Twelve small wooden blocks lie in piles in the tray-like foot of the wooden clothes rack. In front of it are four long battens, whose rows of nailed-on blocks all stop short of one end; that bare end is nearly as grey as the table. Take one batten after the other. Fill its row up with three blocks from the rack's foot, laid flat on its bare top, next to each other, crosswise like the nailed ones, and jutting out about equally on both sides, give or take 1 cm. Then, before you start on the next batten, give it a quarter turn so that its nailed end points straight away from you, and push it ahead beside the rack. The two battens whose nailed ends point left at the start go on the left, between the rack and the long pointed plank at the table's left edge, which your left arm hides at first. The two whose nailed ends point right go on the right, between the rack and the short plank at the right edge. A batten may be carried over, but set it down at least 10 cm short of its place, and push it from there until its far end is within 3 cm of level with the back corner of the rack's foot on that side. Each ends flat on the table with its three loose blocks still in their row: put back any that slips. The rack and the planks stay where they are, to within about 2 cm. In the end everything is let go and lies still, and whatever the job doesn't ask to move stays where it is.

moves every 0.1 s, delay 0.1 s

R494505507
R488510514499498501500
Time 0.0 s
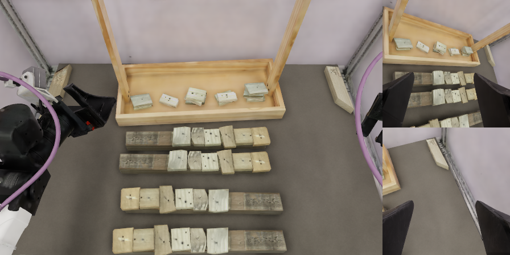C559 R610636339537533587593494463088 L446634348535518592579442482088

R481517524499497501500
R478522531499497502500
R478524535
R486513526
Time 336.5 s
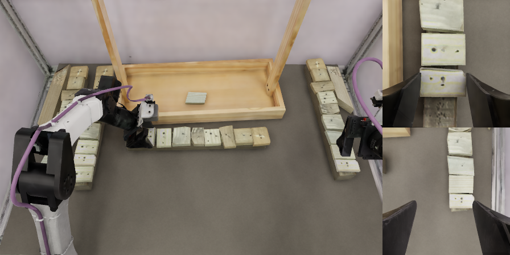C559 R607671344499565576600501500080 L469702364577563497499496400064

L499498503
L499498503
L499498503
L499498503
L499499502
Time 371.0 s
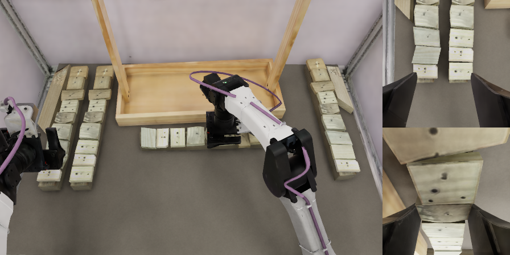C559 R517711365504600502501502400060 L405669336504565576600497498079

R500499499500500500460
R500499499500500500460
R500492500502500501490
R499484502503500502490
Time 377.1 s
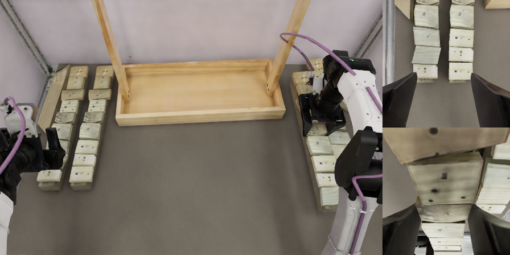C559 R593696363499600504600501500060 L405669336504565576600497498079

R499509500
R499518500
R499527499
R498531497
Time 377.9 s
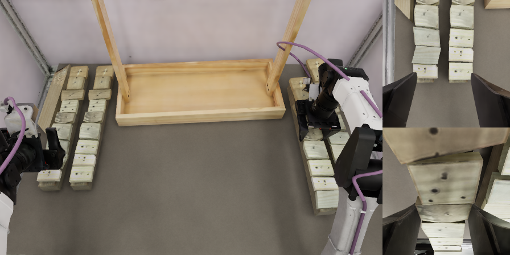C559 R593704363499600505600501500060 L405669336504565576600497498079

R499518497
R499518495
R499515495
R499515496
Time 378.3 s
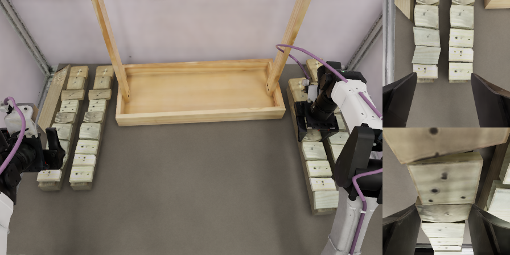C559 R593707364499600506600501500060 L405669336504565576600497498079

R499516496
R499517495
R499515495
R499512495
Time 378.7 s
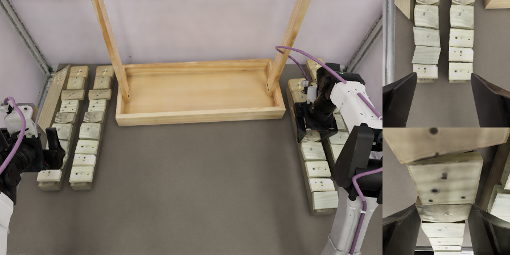C559 R593709364499600507600501500060 L405669336504565576600497498079

R499511495
R499511494
R498511494
R498510494
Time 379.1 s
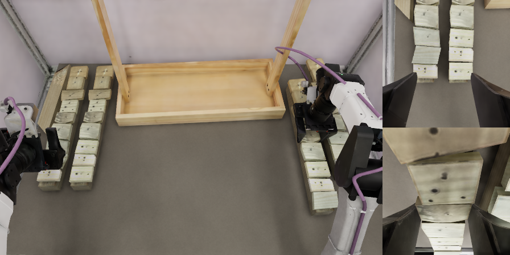C559 R593710364499600507600501500060 L405669336504565576600497498079

R499507496
R500503498
hold
hold
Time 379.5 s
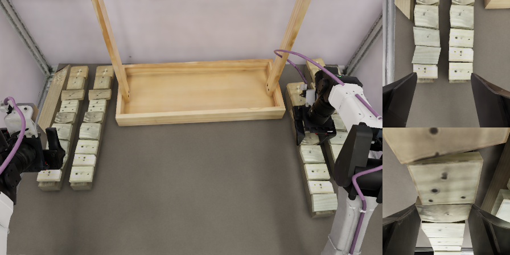C559 R593711363499600505600501500060 L405669336504565576600497498079

R500501499500501499517
R500501499500501499517
R500501499500501499516
hold
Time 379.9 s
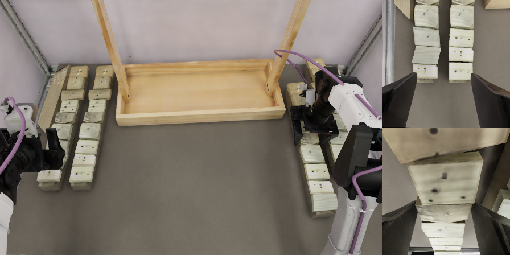C559 R593711363499600505600501500076 L405669336504565576600497498079

hold
hold
hold
R501487503503501500500
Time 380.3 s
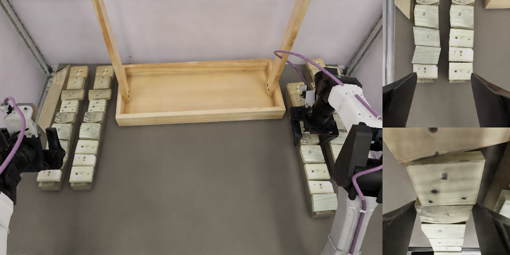C559 R593712362499600505600501500076 L405669336504565576600497498079

R501476506507500499500
R501467505506500499500
R500460504506500499500
R501449498505500499500
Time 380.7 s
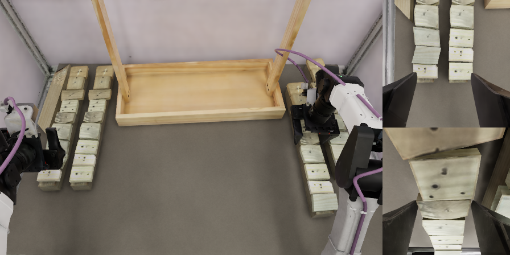C559 R593709363499600507600501499076 L405669336504565576600497498079

R500441493504500500500
R501446480505499500460
R500453470507499500460
R500469461508498500460
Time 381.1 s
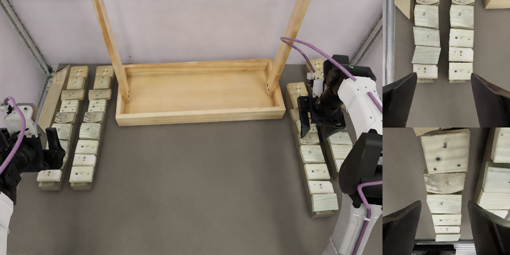C559 R592694360500599513600500499038 L405669336504565576600497498079

R501482461509497500478
R504492466511497500482
R504498470513496500492
R503499470514496500500
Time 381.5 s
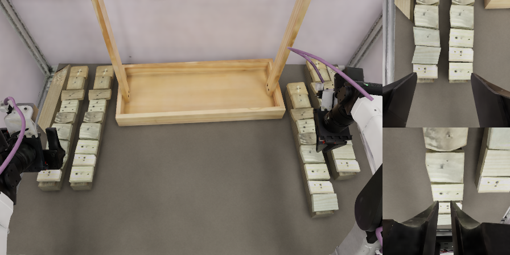C559 R592690345500599517600500499017 L405669336504565576600497498079

R502497471516495500500
R502496471517495500500
R502497471516495500500
R502498470515494500500
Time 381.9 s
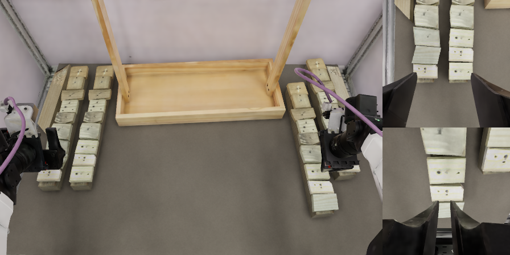C559 R593691329500596529600499500016 L405669336504565576600497498079

R501499470515494500500
R501500470514494500500
R500500469514494500500
R500501470513493500500
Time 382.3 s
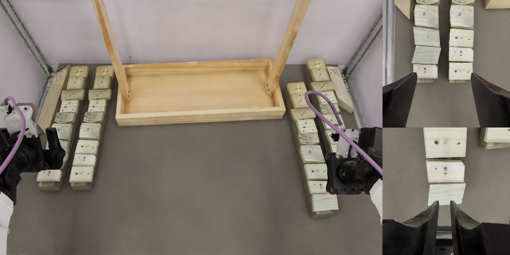C559 R593691317501592539600499501016 L405669336504565576600497498079

R500503469512493500500
R499512470510492501500
R498520470507492502500
R496519480504492502500
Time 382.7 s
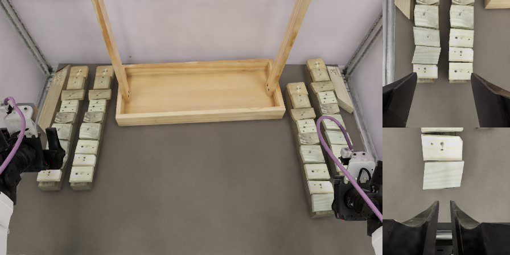C559 R594692306502586551600497501016 L405669336504565576600497498079

R495525489501492503500
R494527496499492504500
R495529497499493504500
R498526501500495503500
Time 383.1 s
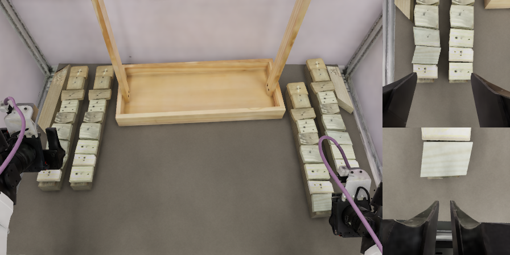C559 R593702298498587550600500504016 L405669336504565576600497498079

R500520507503495501500
R501517510504495500500
R501514510504496500500
R501510510504496500500
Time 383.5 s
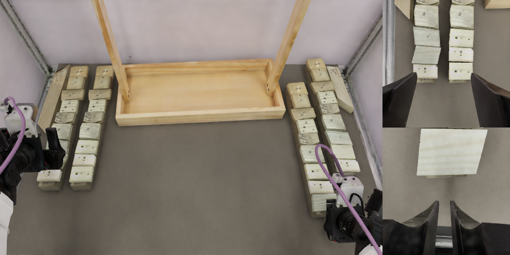C559 R593708298497587549600501506016 L405669336504565576600497498079

R501508510503497500500
R501507509503497500500
R500509508502497501500
R500509507502497501500
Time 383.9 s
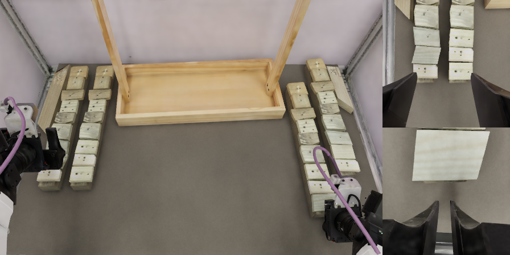C559 R593710299497586550600500506016 L405669336504565576600497498079

R500508506502497501500
R499505506502497501500
R499502507503497500500
R499500507502497500500
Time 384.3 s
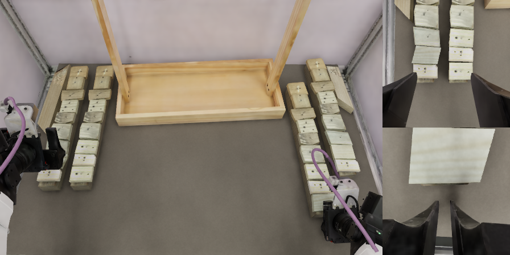C559 R593713299497586550600500506016 L405669336504565576600497498079

R499500506502497501500
R499501505501497501500
R499500505502497501500
R499500504501497501500
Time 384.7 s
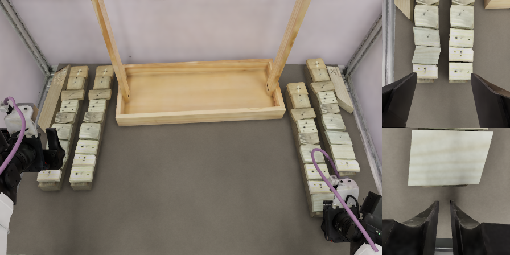C559 R593713299497586551600500506016 L405669336504565576600497498079

R499500503
R499499502
hold
hold
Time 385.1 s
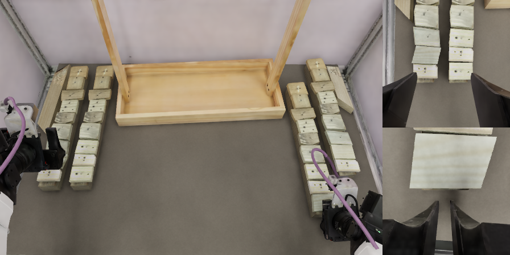C559 R593713300495586551600501508016 L405669336504565576600497498079

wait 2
R501496506501500499500
R502493512502500499500
R503491519503501498500
R505488525504502498500
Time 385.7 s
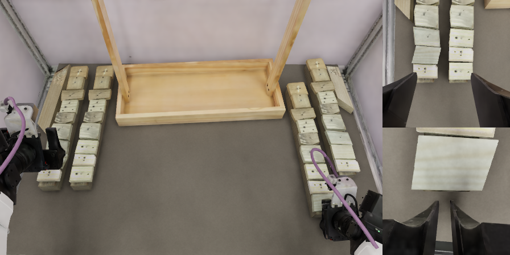C559 R592713301494586551599501510016 L405669336504565576600497498079

R506487531504503498500
R508486534504504497500
R508488536504504497500
R509487542506504497500
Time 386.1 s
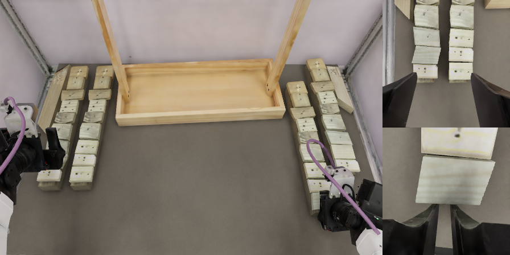C559 R592712306492587549599502511016 L405669336504565576600497498079

R510487545508504497500
R510486548508504496500
R510486549509503496500
R509485549509503496500
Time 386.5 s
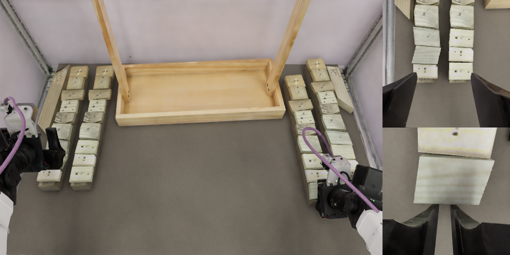C559 R592712315492587548599503511016 L405669336504565576600497498079

R510486549509503497500
R509486548508504497500
R508486548508503497500
R507486547508503497500
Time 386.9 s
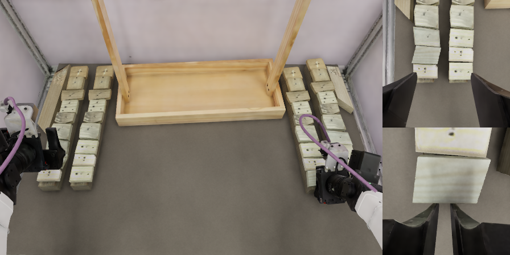C559 R593712324492587548599503511016 L405669336504565576600497498079

R507487538508503497500
R507487534508503497500
R506488531508503497500
R505491523506503497500
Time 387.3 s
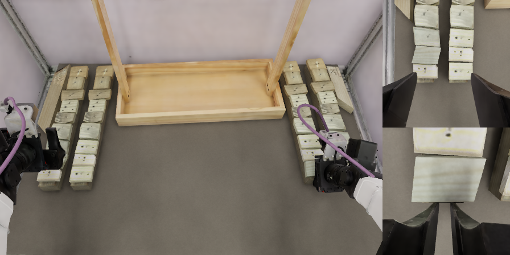C559 R594711331493587550599502510016 L405669336504565576600497498079

R505495517505503497500
R505496511504503498500
R504498508503503498500
R504500506503503498500
R504502504502502498500
R504503503502503499500
R504503503502503499500
R503503503502502499500
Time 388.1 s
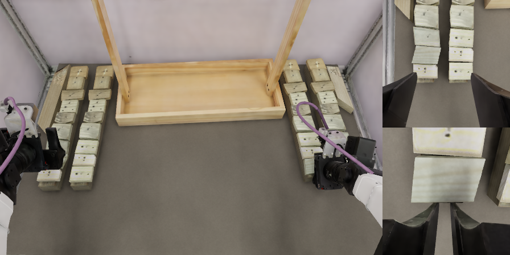C559 R594711332493586550599502510016 L405669336504565576600497498079

R503502503
R503502503
R503502503
R502502503
R502502503
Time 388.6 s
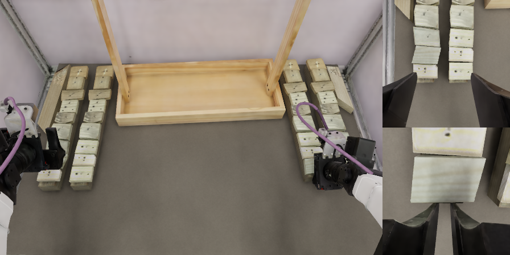C559 R594712332493586550599502510016 L405669336504565576600497498079

R502500503
R502499503
R502499503
R502499502
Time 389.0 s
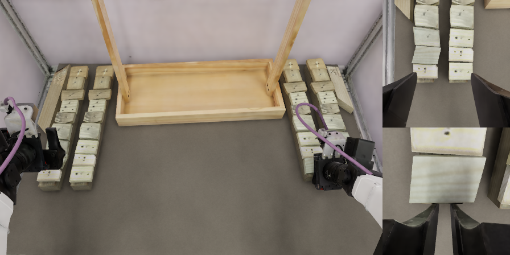C559 R594712333494586551600502510016 L405669336504565576600497498079

R502499502
R502499501
hold
hold
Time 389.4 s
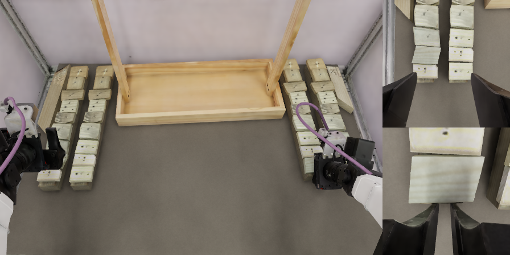C559 R594712333494586552600501509016 L405669336504565576600497498079

R501496495
R501493490
R501485479
R502477469
R500464467
R496457469495498501500
R496455481495497503540
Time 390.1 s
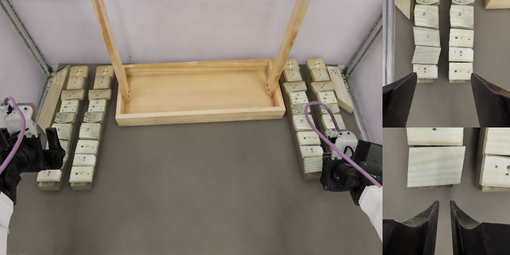C559 R597703330499582557600498506016 L405669336504565576600497498079

R499451493498498504540
R506451507504499504540
R509452515509500504526
R511453524513500504521
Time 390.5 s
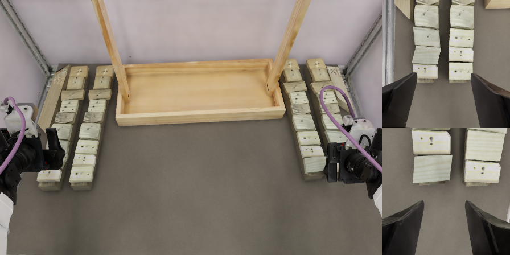C559 R601686333500578563600497503070 L405669336504565576600497498079

R513453531516501504510
R511462529515500505500
R509469527513500505500
R503480516508499504500
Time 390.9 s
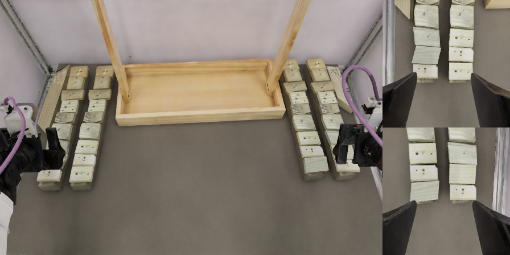C559 R606675342502569573600497500080 L405669336504565576600497498079

R498486508505498503500
R495491502502498503500
R495493500501498503500
R495494499500498502500
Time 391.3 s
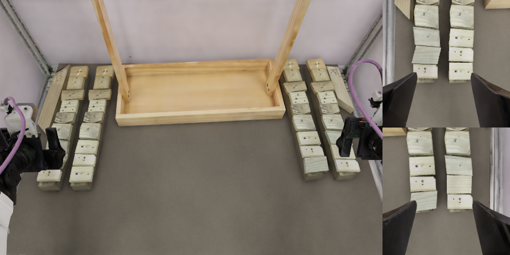C559 R607672345501565576600499499080 L405669336504565576600497498079

R495494499
R496495498
R496498497
R497501496
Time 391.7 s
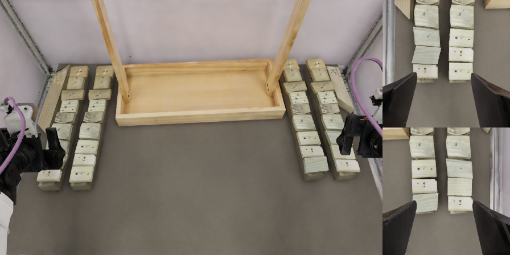C559 R607670346500564577600499501080 L405669336504565576600497498079

R498502496
R499501497
hold
hold
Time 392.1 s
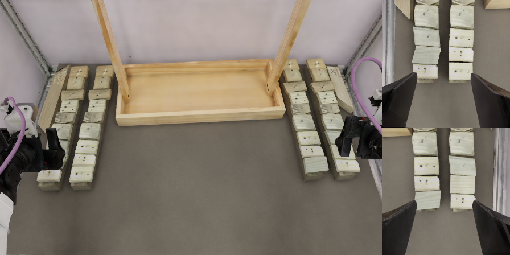C559 R606671344498565576600501501080 L405669336504565576600497498079

hold
R501498501
R501498501
R501498501
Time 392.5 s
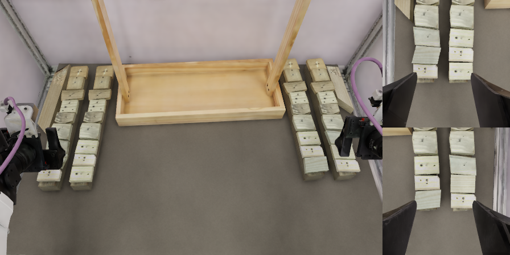C559 R606671344498565576600501501080 L405669336504565576600497498079

R501498501
R501498501
hold
hold
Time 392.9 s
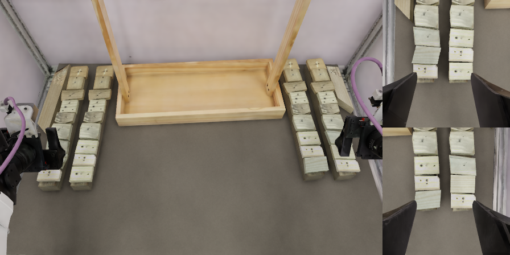C559 R606671345498565576600501501080 L405669336504565576600497498079

hold
hold
hold
hold
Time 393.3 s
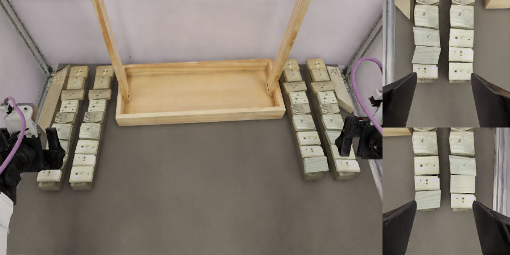C559 R606671345498565576600501501080 L405669336504565576600497498079

done
